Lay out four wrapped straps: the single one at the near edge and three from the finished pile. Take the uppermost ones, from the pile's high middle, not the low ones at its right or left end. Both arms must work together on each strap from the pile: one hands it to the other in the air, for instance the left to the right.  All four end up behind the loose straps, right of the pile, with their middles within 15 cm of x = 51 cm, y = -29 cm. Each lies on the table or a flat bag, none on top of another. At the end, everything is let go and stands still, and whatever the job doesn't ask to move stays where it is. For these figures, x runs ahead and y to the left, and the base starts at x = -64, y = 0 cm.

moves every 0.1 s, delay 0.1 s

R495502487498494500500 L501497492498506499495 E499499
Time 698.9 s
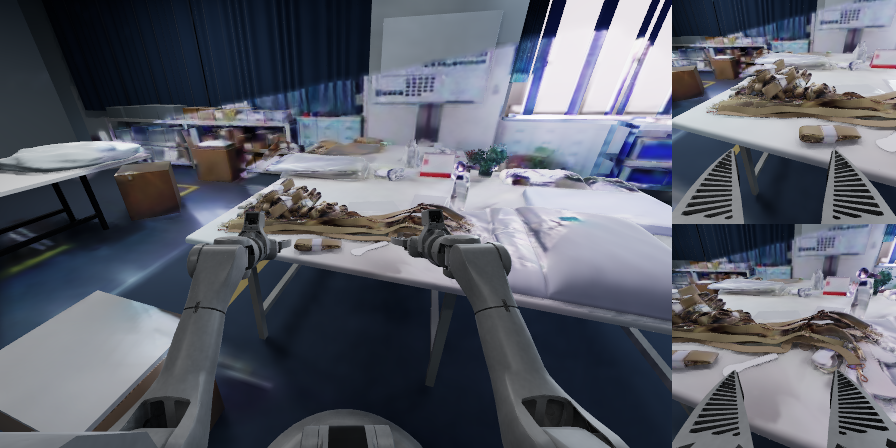C527 R560612442498543590600500502119e553592284 L446613440499545590600501501119e436591284 E500527

R489504474496489500500 L503495483495512499495
R489508466494486499495 L499494478494514500492
R488509464494485498495 L499493477494515500492
R493507474496490498500 L497492484496511500492
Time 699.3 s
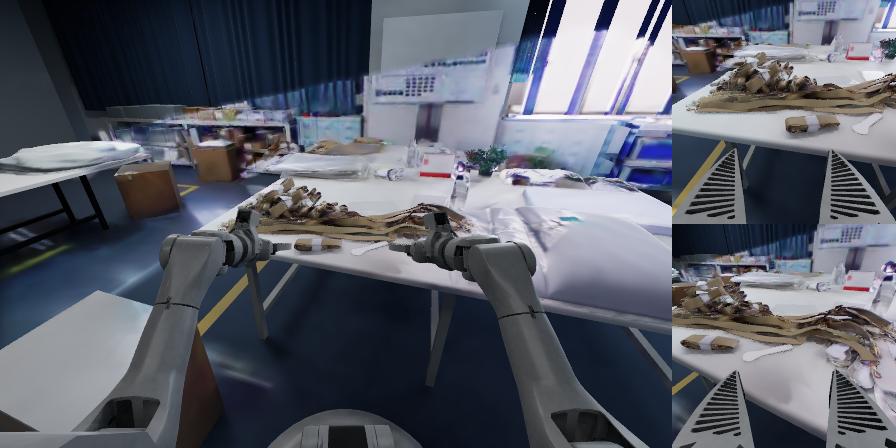C527 R555612432484547587598501518115e561594281 L448612433515550585599498484109e427588283 E500527

R492507474495490498495 L497492485496510500492
R486507468494487498495 L502492480494514499492
R492506474496490498500 L498492485496511500492
R491508473496489498500 L495493485496510501492
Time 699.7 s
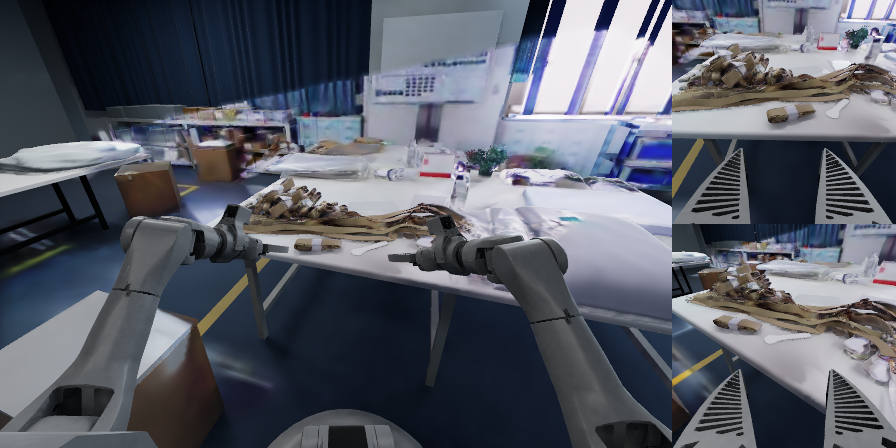C527 R552614421472553580594500533108e572595278 L449609426530556578594495467096e414582284 E500527

R487508467494486498500 L502494479494514500492
R492507473495490498500 L497493485495510501493
R492506473496490497495 L495492485496510501492
R486508467495486497495 L502492480494514500492
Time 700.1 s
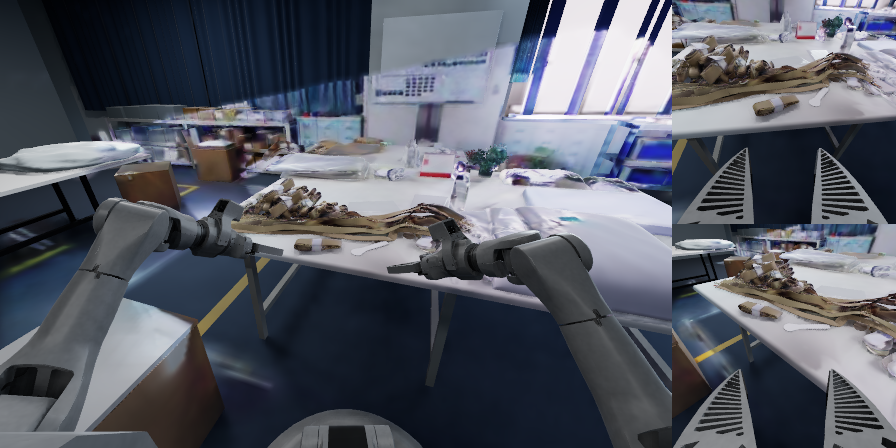C527 R547616410461558572588501547107e582593276 L450607419542561567588492452083e404572285 E500527

R491507474496489497495 L497493486496510501493
R493506474497489497494 L495490487497510501492
R487506467496486497495 L502491480495514501492e479461506
R491506474497489497500 L497490486496510501494e483466506
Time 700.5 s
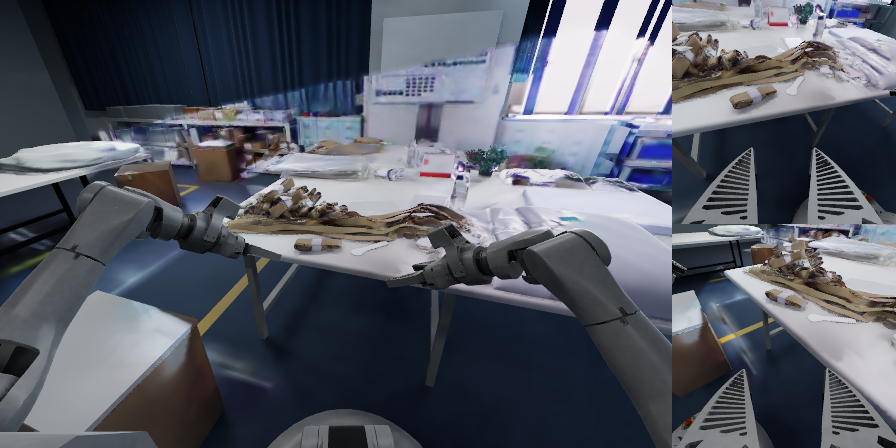C527 R543618399452563560578501562097e591591274 L453606410553566553577488438070e396562286 E500527

R491505474497489497500 L492487488497510502492
R486506467496487496500 L500489481495514502492
R491505474497490496500e523486498 L497487488496510501494
R491503475498489497495e523485499 L496485490497510501492
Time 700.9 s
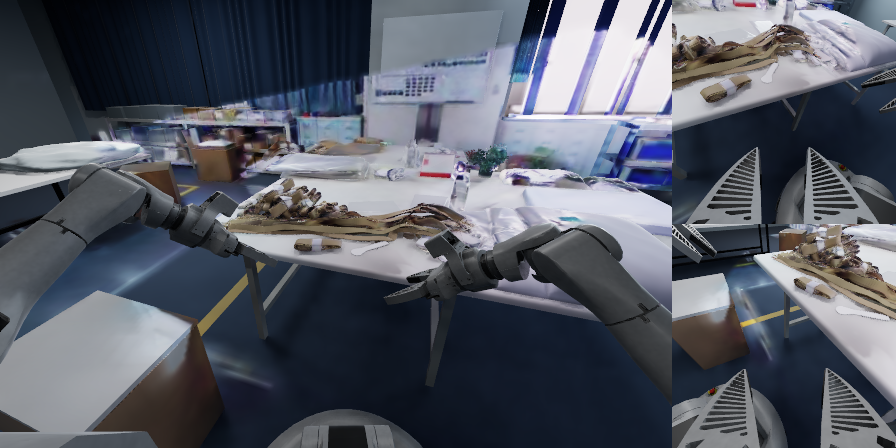C527 R539620387446568549567501574097e600587273 L453604402560570538566483426059e391548290 E500527

R491503472498486495495 L499489483495513502492e496463512
R491502476498489496495 L497488488497510502494e496465509
R491500477498489496494 L493484502501503501500
R487502470498486496495 L497491503
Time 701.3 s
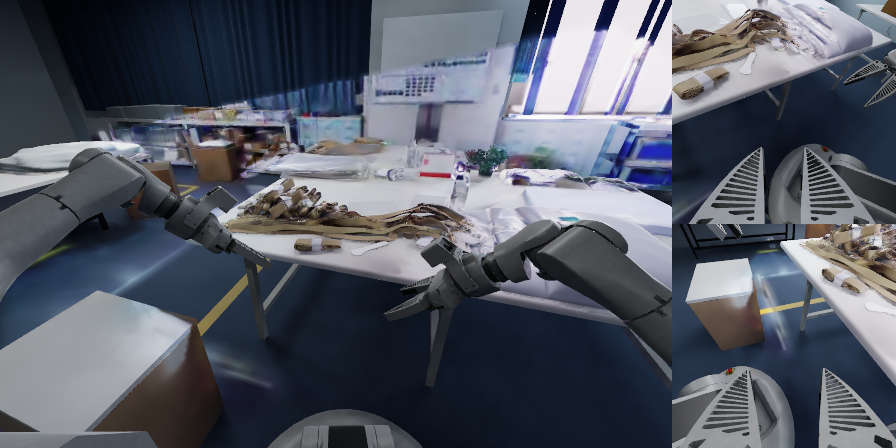C527 R535622376443573537555501584088e607581272 L453602397563573525555480419049e390538293 E500527

R491500478499489497500 L500497500
R490501477499489496500 L501498500e497488499
R487502470498486495500 L501498500e496486499
R491499478499489496500 L495494504
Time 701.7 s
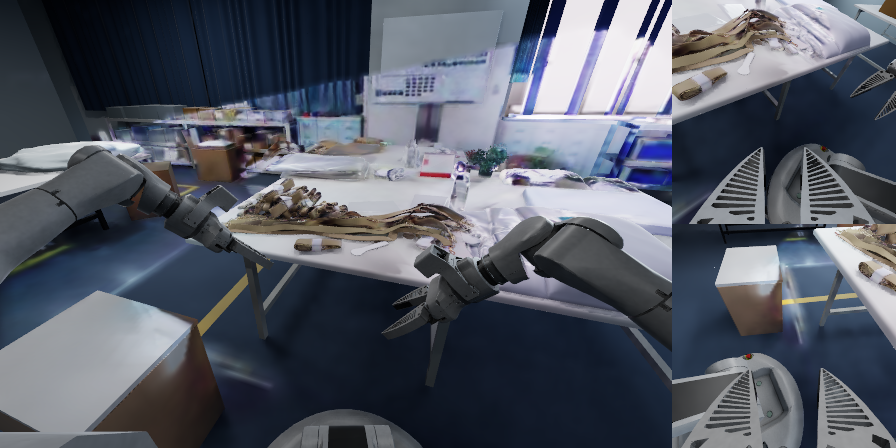C527 R530624364441577524539502592084e612577273 L453601396564573524554480419048e389535294 E500527

R493499481501490496495
R491501476500489496495 L501503498
R491502477500489496495e511485505 L501502499e498488500
R496499490501494498500e509486505 Le497487499
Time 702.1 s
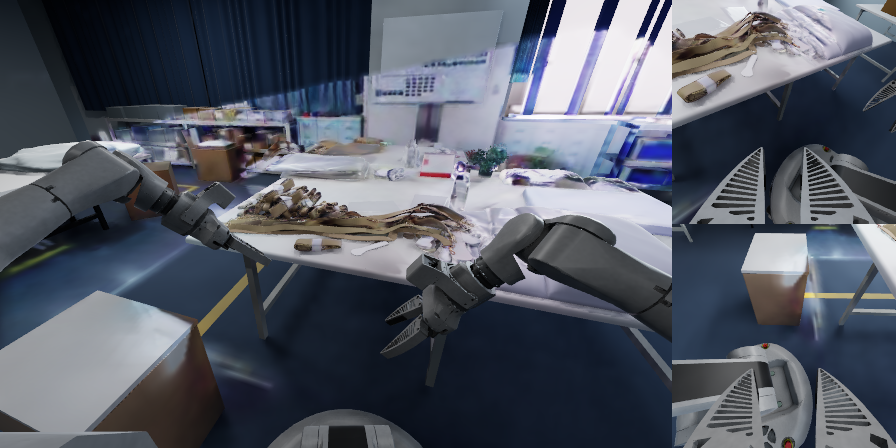C527 R527625355442580514526502596079e614574274 L452600397563573525555480419048e389534293 E500527

R498497493501495498495 L496494504
R495499489500494498500
R494499489500494498500 L501502499
R496499493501496498500 L501502499
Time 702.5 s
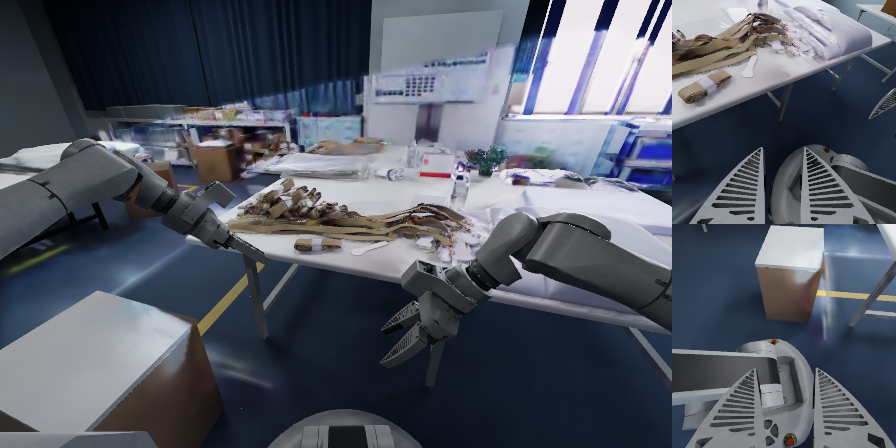C527 R525625348444582508517501599072e617570276 L453600397563573525555480419048e389531293 E500527

R497499494501496499500e505491504 Le498490499
R498500494500497499500e506490504 Le498490499
R499498497501497499500 L497496503
R497498496501497499500
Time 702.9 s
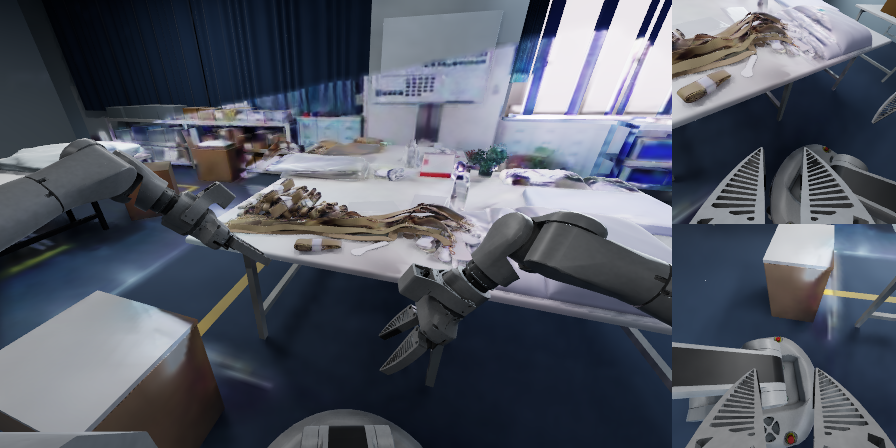C527 R524626346445583506512501599072e618567277 L452600397563573525555481419048e388529293 E500527

R496500494500497499500 L501503498
R498500496 L501503498
Re503494503
Re503494503
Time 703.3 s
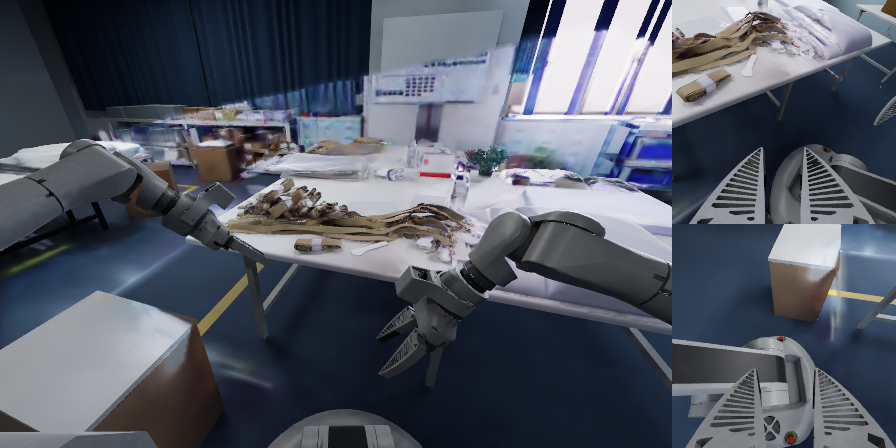C527 R523626343446584504509501600072e619567277 L453600397563573525555480419048e388529293 E500527

R500498502
R499498500
R498499499
hold
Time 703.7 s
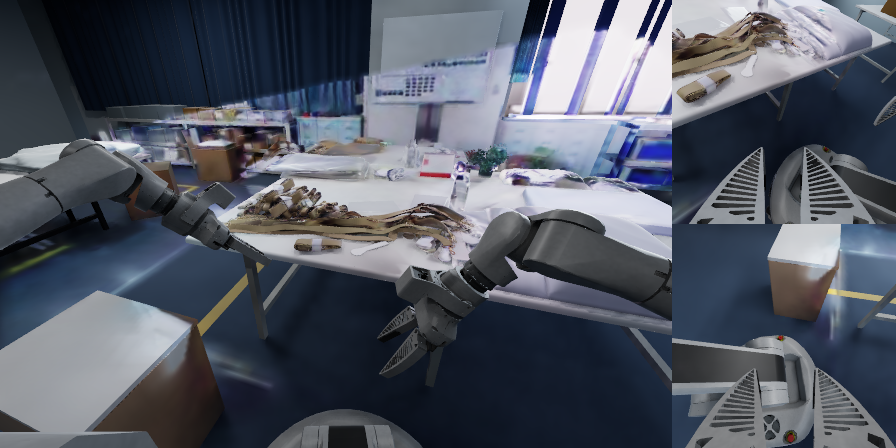C527 R524626344446584504509501600072e619565278 L453600397563573525555480419048e388528293 E500527

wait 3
B505501501
B510501502
B515501502
B519501503
B520502503
B521502503
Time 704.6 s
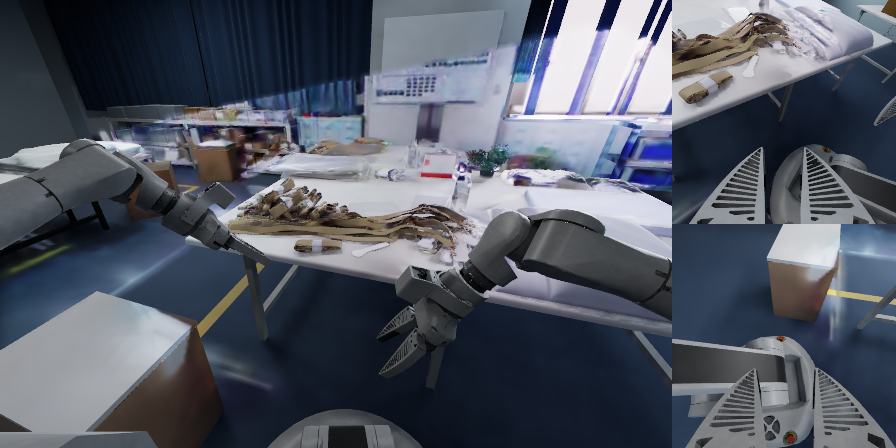C528 R524630341446584505510501600072e619569275 L453604395564573525554480418048e388532292 E500527

B521502503
B521502503
B522502503
B522503503
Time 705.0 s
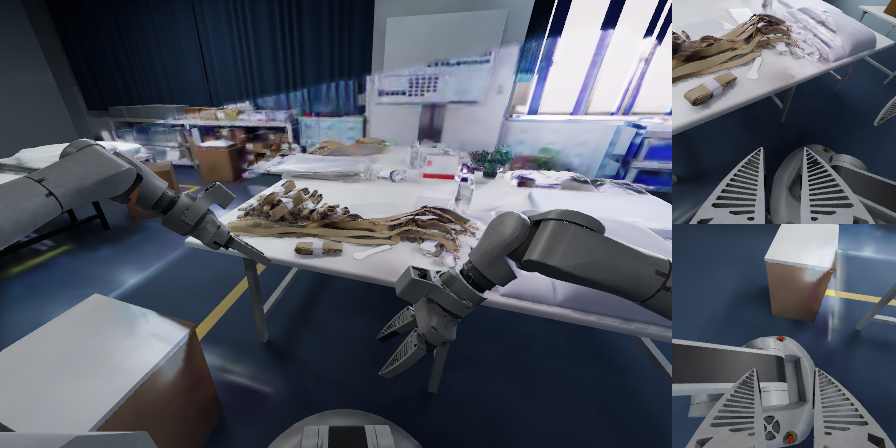C527 R525627345446584505510501599072e621567278 L455602399564573524554480418048e390530296 E500527

B522503503
B522503503
B521503503
B521503503
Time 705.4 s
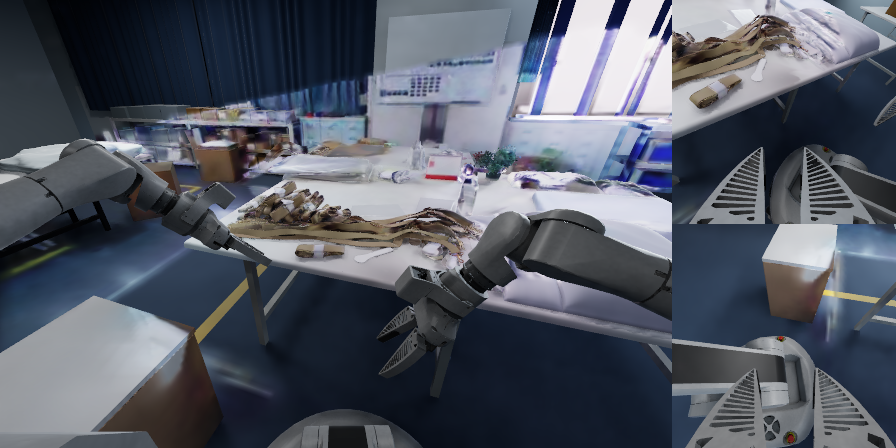C527 R523627344446584504509501600072e619567279 L452601397563573525555480419048e388530293 E500527

B521503503
B521503503
B522503503
B522502503
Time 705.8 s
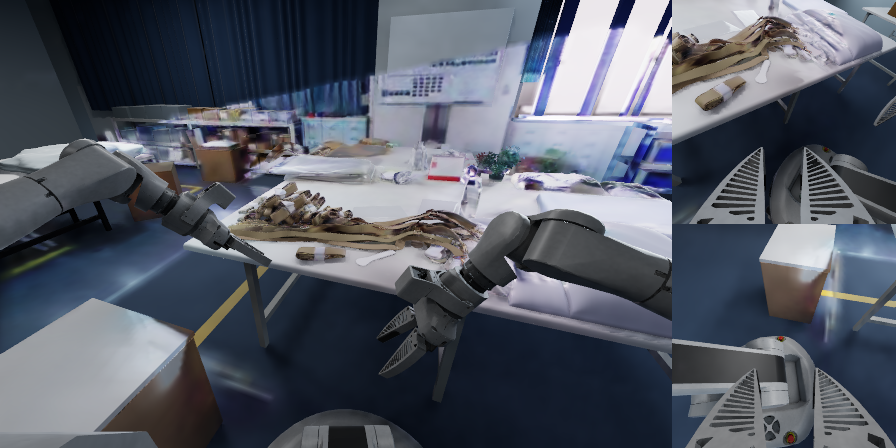C528 R521630344446584504509501600072e618570279 L451604398563573525555480419048e386533294 E500527

B522502503
B522502503
B522503503
B522503503
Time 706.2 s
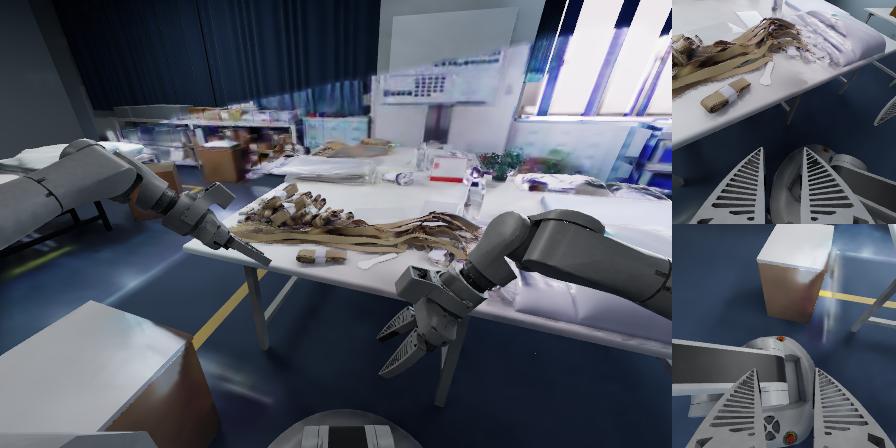C527 R524625344446584505510501600072e619565277 L454600398564573524554480418048e388528295 E500527

B521503503
B521503503
B521503503
B521503503
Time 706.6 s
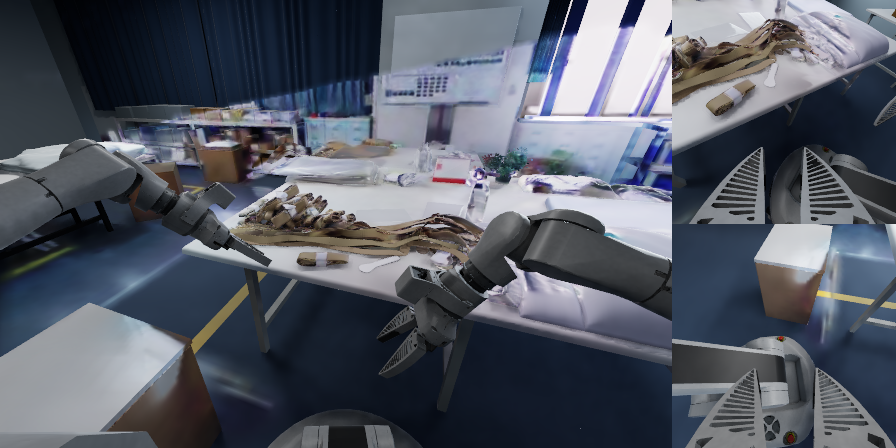C528 R524628344446584504507501600072e621568280 L453603396563573526556480420048e390531291 E500527

B522503503
B522502503
B522502503
B522502503
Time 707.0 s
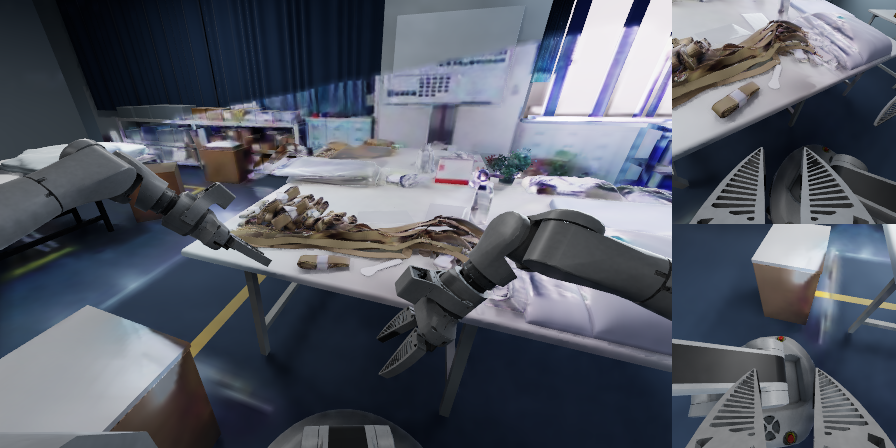C528 R523630341446584505510501599072e618570274 L452604395564573524554480418048e387533292 E500527

B522503503
B522503503
B522503503
B521503503
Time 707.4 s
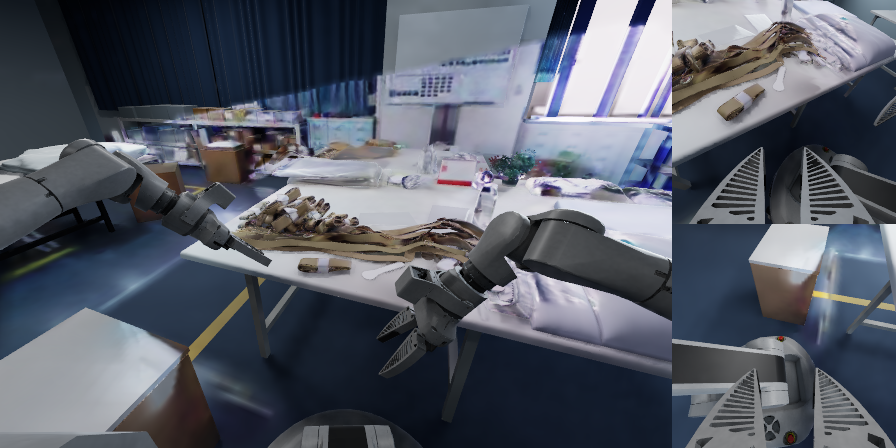C527 R523627346446584504508501600072e620567281 L452601399563573525555480419048e389530295 E500527

B521503503
B521503503
B521503503
B522502503
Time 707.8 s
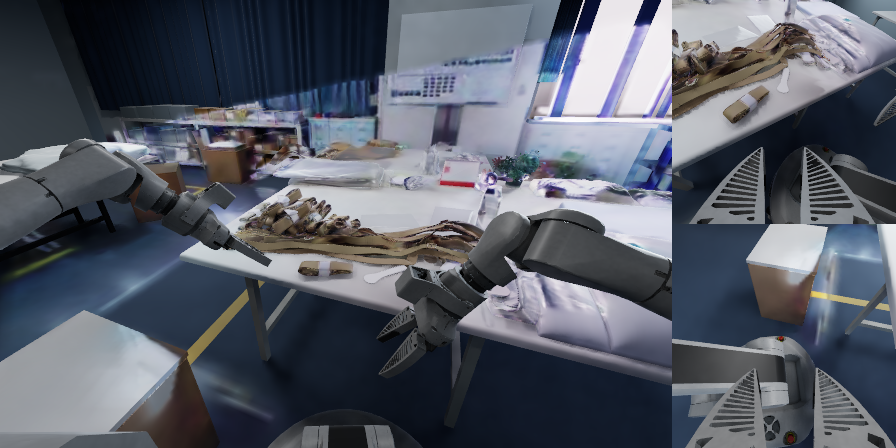C527 R527628343446584504508501600072e624568279 L456602396563573526556480419048e392531292 E500527

B522502503
B522502503
B522503503
B522503503
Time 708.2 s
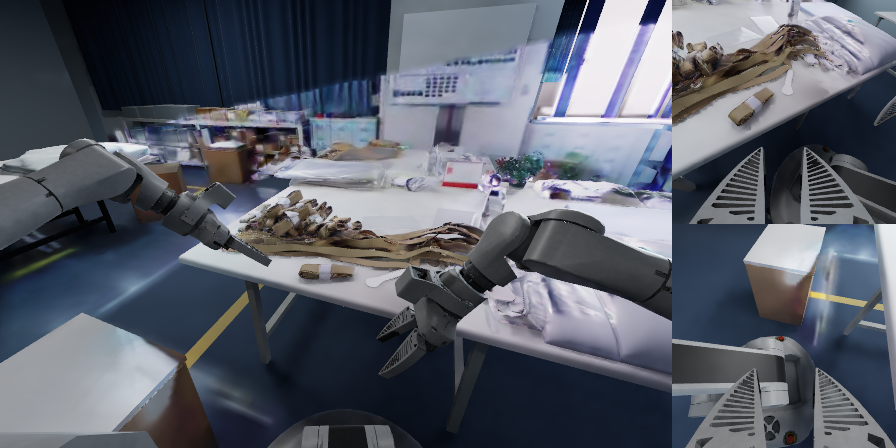C528 R522630343446584505509501600072e618570277 L451604397564573525555480419048e386533293 E500527

B522503503
B522503503
B522503503
B521503503
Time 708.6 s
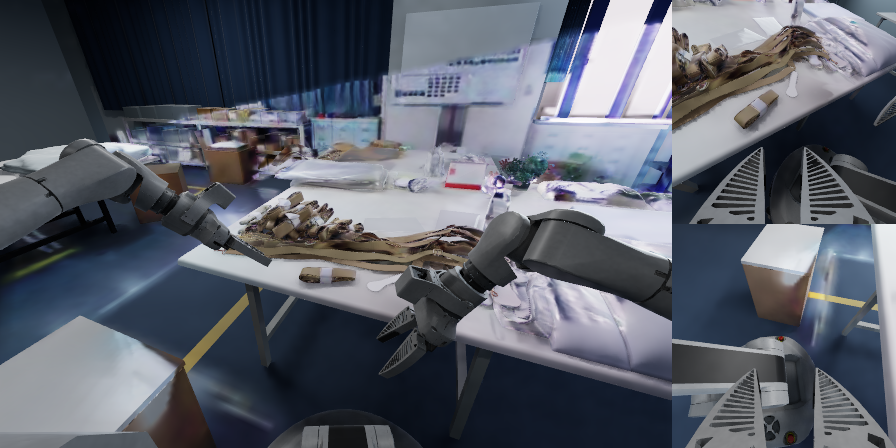C528 R525629341446584505510501600072e621569274 L455603394564573524554480418048e390532291 E500527

B521503503
B521502503
B521502503
B522502503
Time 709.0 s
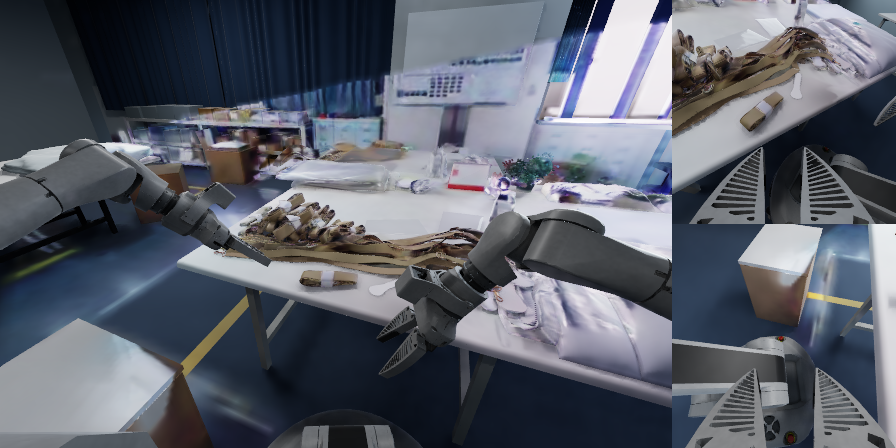C528 R524628344446584505510501600072e620568278 L454602398564573525554480418048e389531294 E500527

B522503503
B522503503
B522503503
B522503503
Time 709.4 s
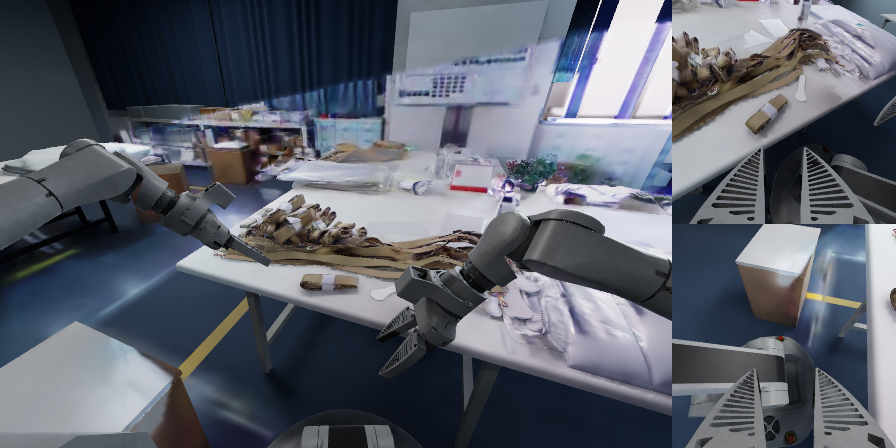C527 R524628346446584505509501600072e620568280 L453603399564573525554480419048e388531296 E500527

B522503503
B522503503
B522502503
B521502503
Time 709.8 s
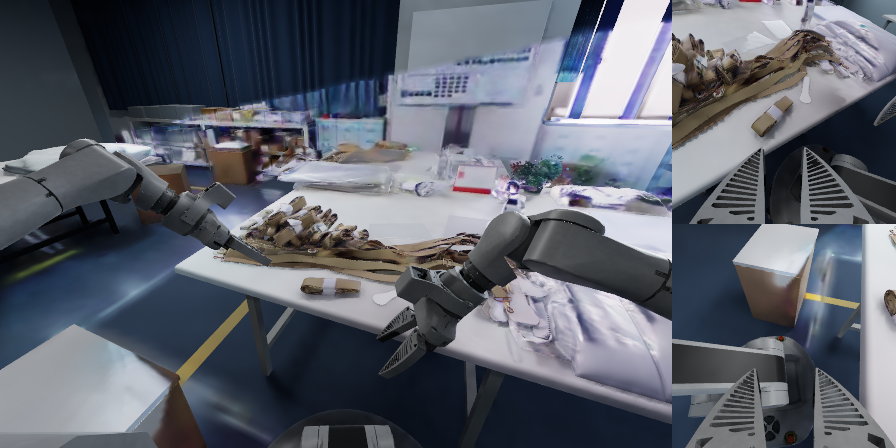C528 R524631342446584504508501600072e621570278 L453605395563573526556480419048e390533290 E500527

B521502503
B521503503
B521503503
B522503503
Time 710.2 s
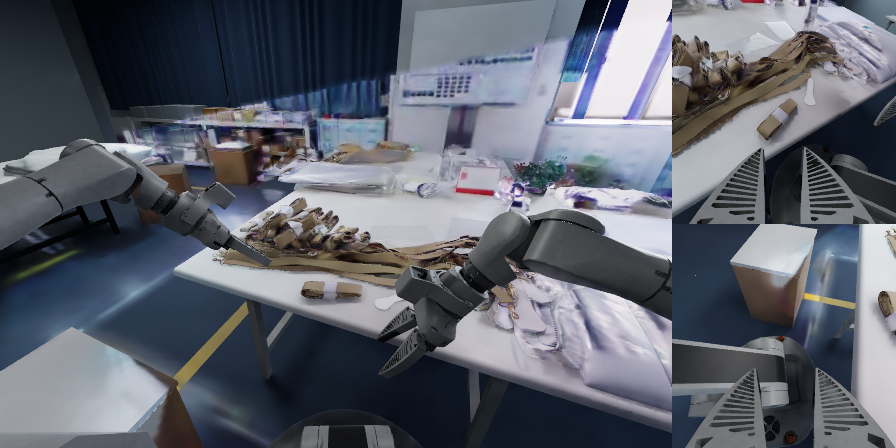C527 R518629342446584504508501600072e615568277 L447603394563573525555480419048e384531290 E500527

B522503503
B522503503
B522502503
B522502503
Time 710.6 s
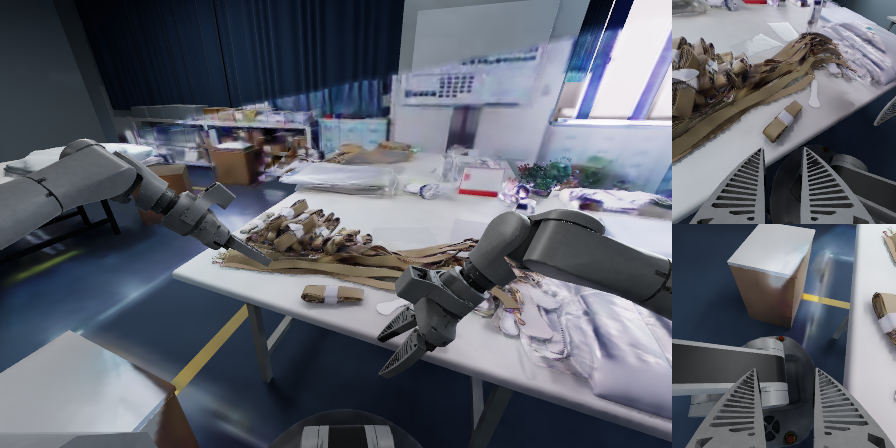C528 R526628344446584504509501600072e622568278 L455602397563573525555480419048e391531293 E500527

B522502503
B522503503
B522503503
B521503503
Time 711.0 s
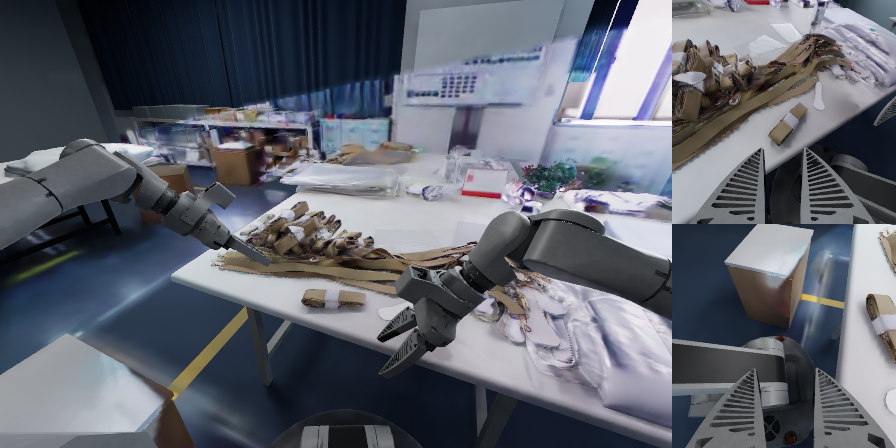C528 R525628345446584505509501600072e620568279 L454602399564573525554480418048e389531296 E500527

B521503503
B521503503
B522503503
B522502503
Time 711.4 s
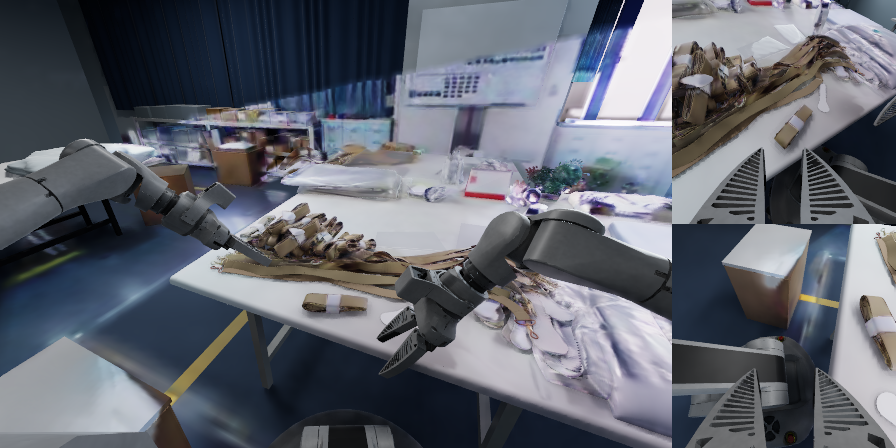C527 R526623346446584505510501600072e622563280 L456597400564573524554480418048e391526297 E500527

B522502503
B522502504
B522503503
B522503503
